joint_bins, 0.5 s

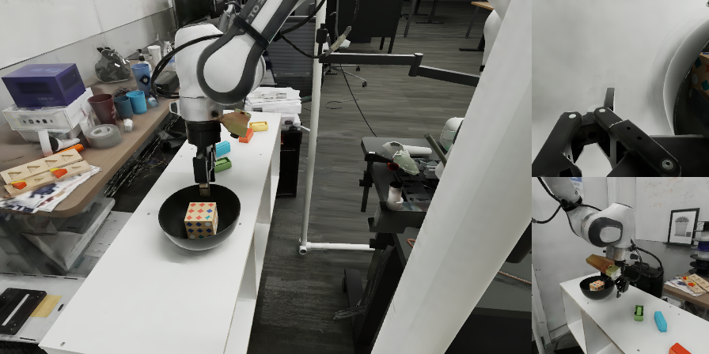R joints -1 39 9 -106 11 144 -11, 629 124 49, -3 21 -98, -14 97 22, 74. Camera 417 652 497, 11 -79 -60, -99 -14 0

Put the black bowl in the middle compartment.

127 128 129 128 128 128 128 213
